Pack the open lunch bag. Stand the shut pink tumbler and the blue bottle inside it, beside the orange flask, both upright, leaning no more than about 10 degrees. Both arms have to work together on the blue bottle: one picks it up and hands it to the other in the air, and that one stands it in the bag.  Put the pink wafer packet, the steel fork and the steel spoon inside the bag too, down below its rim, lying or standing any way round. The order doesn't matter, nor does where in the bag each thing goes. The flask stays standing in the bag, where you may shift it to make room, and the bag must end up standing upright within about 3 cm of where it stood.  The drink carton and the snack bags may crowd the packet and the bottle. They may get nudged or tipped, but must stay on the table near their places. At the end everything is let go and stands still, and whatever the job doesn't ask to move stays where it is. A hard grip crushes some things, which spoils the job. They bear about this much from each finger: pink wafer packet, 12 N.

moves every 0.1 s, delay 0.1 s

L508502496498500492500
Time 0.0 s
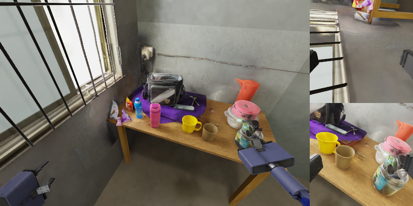C536 R612626354501525597595469507082e635644207 L400634321504529596502596471082e352609176 E500537

L517503494496501485500
L527506490494502477500
L534508487493503471500
L544511483490504463500
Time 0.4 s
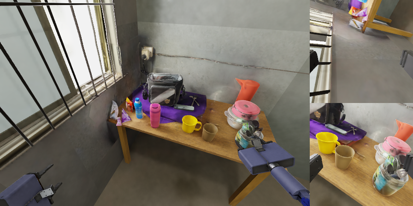C536 R612626354501525597595469507082e635644207 L408637318514535593525589463082e353608175 E500537

L552513480487504457500
L554513478487504454500
L554513478487503454500
L545510482489503461500
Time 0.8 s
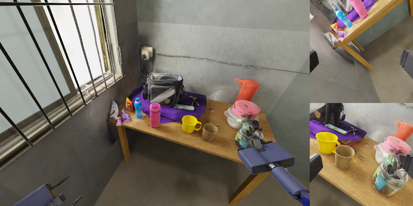C536 R612626354501525597595469507082e635644207 L427643309539536585565555447082e357607171 E500537

L537507486492503468500
L529506490494502475500
L522504493495501481500
L511500497498501490500
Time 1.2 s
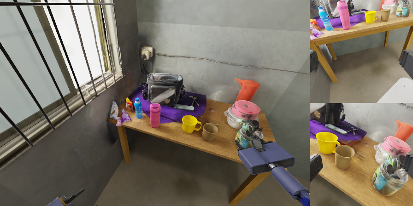C536 R612626354501525597595469507082e635644207 L445648301558524578579506439082e364609168 E500537

L502498500
L500497501
L499497501
L499497501
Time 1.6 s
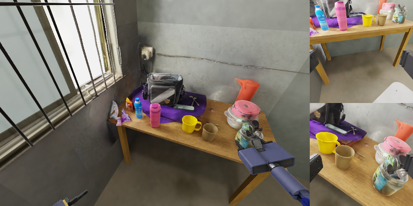C536 R612626354501525597595469507082e635644207 L447648301560522577579500439082e365610168 E500537

L500498502
hold
R499500502e499501502
R497503506499500504500e498503508
R493506512497500508500e495505516
R489508519496500511500e493508525
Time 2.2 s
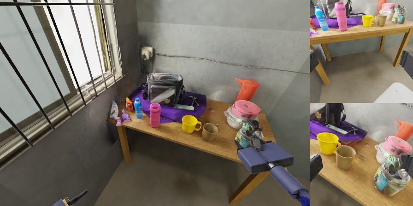C536 R611627355500526597596472507082e634645209 L447648301560521577579500439082e365610168 E500537

R483508525495499515500e490509532
R475509530494498517500e488509540
R466508534493498519500e486508547
R456505536491496521500e484505554
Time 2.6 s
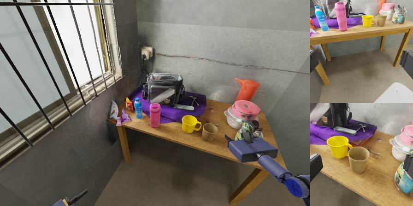C536 R603631366492533594599495510082e630648223 L447648301560521577579500439082e365610168 E500537

R446500537490494521500e483502560
R435495537489492520500e482497565
R426489534488490519500e481491569
R419483528487488517500e480484571
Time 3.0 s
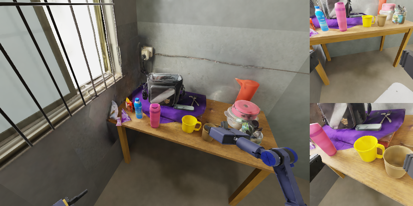C536 R580632382472542586595528517082e624648249 L447648301560521577579500439082e365610168 E500537

R414477521486486514500e479477573
R412473514485486510500e479469574
R413470506485486505500e479461573
R419469497485486501500e479454569
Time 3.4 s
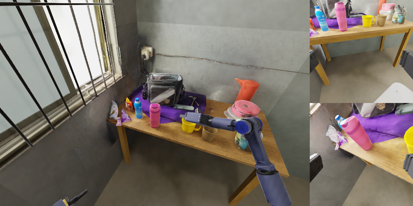C536 R549626390451550571584549523082e617640275 L447648301560521577579501439082e365610168 E500537

R428470490485487497500e480448564
R438472486487490493500e481442558
R451474484488492489500e482437552
R464477484489495486500e482434545
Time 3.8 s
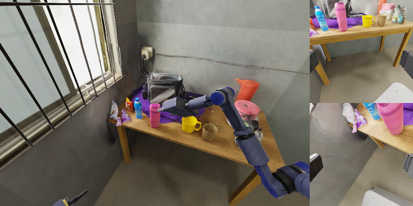C536 R516614386443568546582552525082e609616304 L447648301560521577579501439082e365610168 E500537

R477478486491498483500e482432538
R489479489494501482500e484432530
R500479493496504482500e486434523
R508479497497506482500e487437517
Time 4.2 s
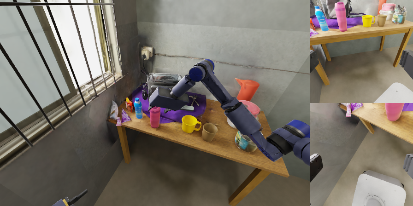C536 R508605381461585535592534520082e602588319 L447648301560521577579501439082e365610168 E500537

R514477500498508483500e487440511
R517476501500509484500e489446507
R518476502501509486500e491453503
R518478503502508489500e493460501
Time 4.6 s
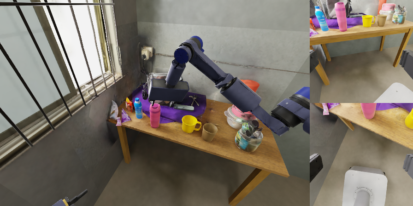C536 R514597381487593535599512507082e597565324 L447648301560521577579501439082e365610168 E500537

R516481503502507492500e495469499
R512485502502506494500e495478499
R506491501501504496500e496486499
R502497501e498494499
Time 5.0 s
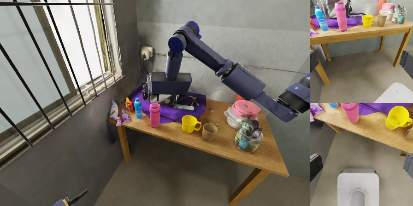C536 R520590382500593537600501497082e595553324 L447648301560521577579501439082e365610168 E500537

hold
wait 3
B505500500
B510499501
B514498501
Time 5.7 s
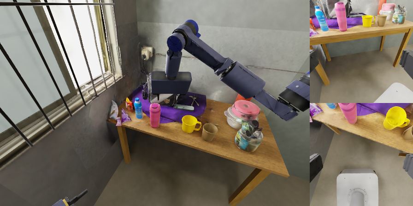C536 R520589382502593538600500496082e595552325 L447648301560521577579501439082e365610169 E500537

B518497502
B519497502
B519496502
B519496502
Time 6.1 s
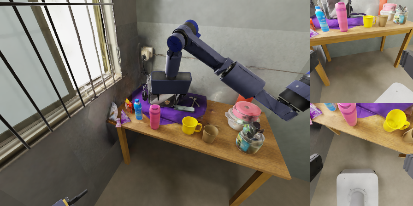C537 R515588377501593538600500498082e590551320 L443647295559521578580501439082e362610162 E500537

B519496502
B519496502
B519496502
B519496502
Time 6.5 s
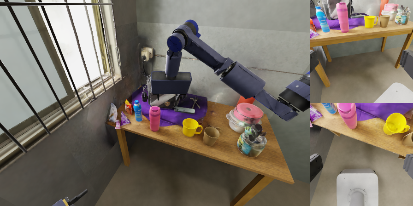C537 R513587380501593538600500497082e587550322 L440646298560521577579501439082e358608165 E500537

B519496502
B519496503
B519496503
B519496502
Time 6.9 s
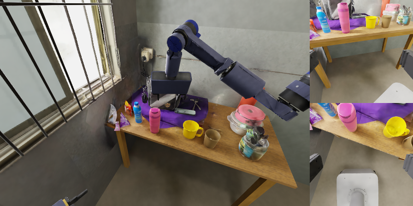C538 R515593378501593538600500498082e591556322 L443651295558521578580501440082e364614161 E500537

B519496502
B519496502
B519496502
B519496502
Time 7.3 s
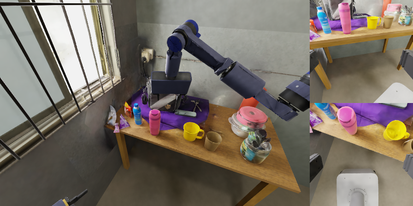C536 R516591380501593538600500497082e591554323 L443650298559521578579501439082e362612165 E500537

B519496503
B519496503
B519496502
B519495502
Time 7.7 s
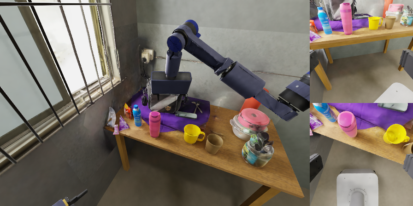C537 R514591384502593538600500497082e588554326 L441650303560521577579501439082e359612170 E500537

B519495502
B519495502
B519496502
B519496503
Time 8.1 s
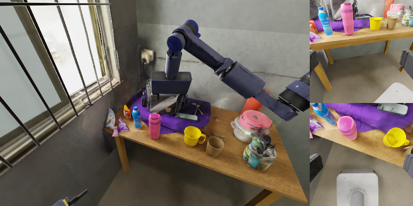C536 R517590380502593537600500496082e591553322 L443649299560521577579501438082e361612167 E500537

B518496503
B518496502
B518496502
B519496502
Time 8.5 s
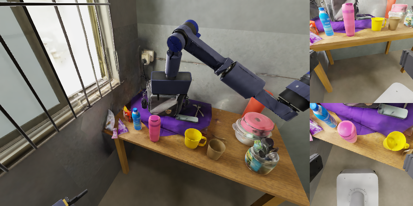C536 R519585380501593538600500497082e594548323 L446644298559521578579501439082e365607165 E500537

B519496502
B519496503
B519496503
B519496502
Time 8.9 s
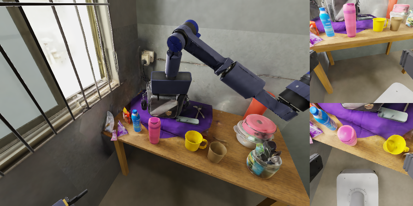C537 R517587382501593538600500497082e591550324 L444646300560521577579501439082e362609168 E500537

B519496502
B519496502
B519496502
B519496503
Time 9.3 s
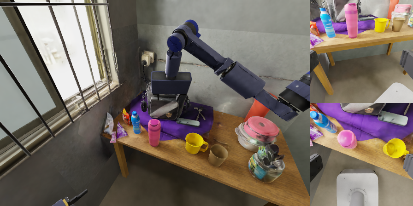C536 R516590380501593538600500497082e591553322 L443649298559521578579501439082e362612165 E500537

B519496503
B519496502
B519496502
B519496502
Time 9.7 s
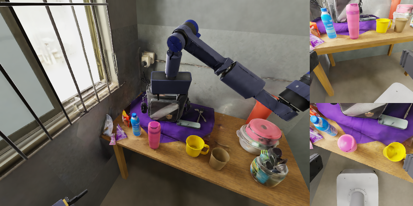C537 R520589377502593538600500496082e594552320 L447648296560521577579501438082e364611164 E500537

B519496502
B519496502
B519495503
B519495503
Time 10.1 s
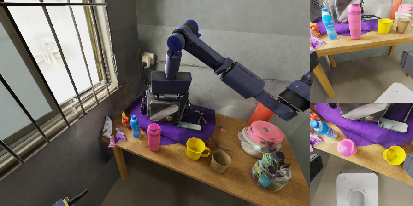C537 R513592382501593538600500498082e589555325 L441651299559521578580501440082e361613166 E500537

B519495502
B519496502
B519496502
B519496502
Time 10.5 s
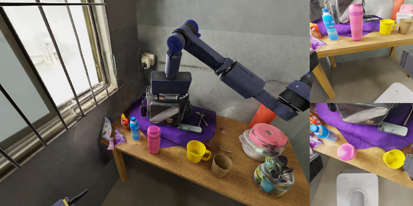C537 R517590380501593538600500498082e592552324 L445648298559521578580501440082e365611164 E500537

B519496502
B519496502
B519496503
B519496503
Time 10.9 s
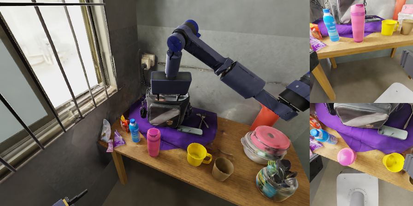C537 R516592379501593538600500497082e590555322 L443651298559521578579501439082e361613165 E500537

B519496503
B519496502
B519496502
B519496502
